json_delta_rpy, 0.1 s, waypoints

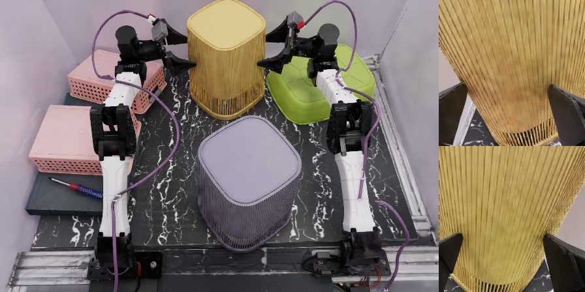R 615 -100 207, 16 99 5, 97 -17 16, 92. L 618 133 207, 20 -98 3, -96 -20 -17, 92. Camera -193 23 952, 52 2 -85, -1 -100 -3

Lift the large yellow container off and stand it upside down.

{"right": {"position": {"x": 11.7, "y": 0.7, "z": -28.1}, "rotation": {"roll": -0.2, "pitch": 3.5, "yaw": -4.0}}, "left": {"position": {"x": 7.2, "y": 6.3, "z": -22.3}, "rotation": {"roll": 0.6, "pitch": 3.4, "yaw": 3.0}}}
